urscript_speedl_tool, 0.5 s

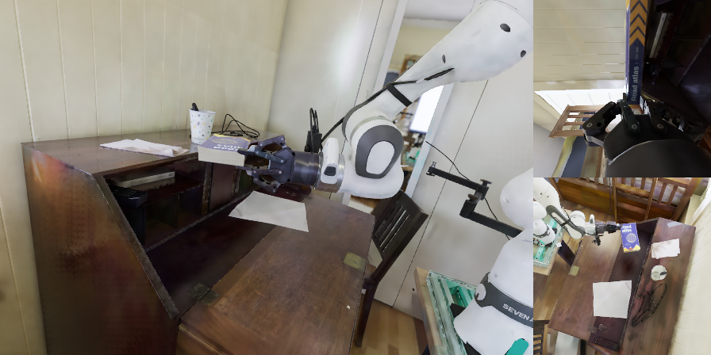R -29 157 564, -100 3 7, 2 100 -1, 32. Camera 461, 5 32 95, 99 -17 0

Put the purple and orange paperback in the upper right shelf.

speedl(in_tool([0.100, 0.033, -0.051, -0.01, 0.02, 0.00]), a=5)
rq_move(255)
